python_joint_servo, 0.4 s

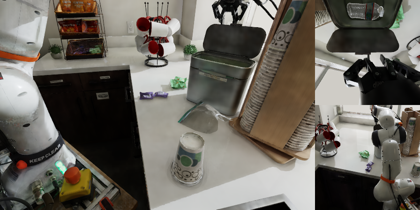R joints -11 28 -21 -68 23 116 -31, 727 -316 321, 43 -2 -90, 7 100 1, 45. Camera -64 -502 407, 68 48 -55, 58 -81 0
arm.servo_j([-0.197, 0.483, -0.374, -1.180, 0.404, 2.029, -0.535])
arm.gripper.move(0.045)

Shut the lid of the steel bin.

arm.servo_j([-0.182, 0.474, -0.391, -1.202, 0.395, 2.041, -0.534])
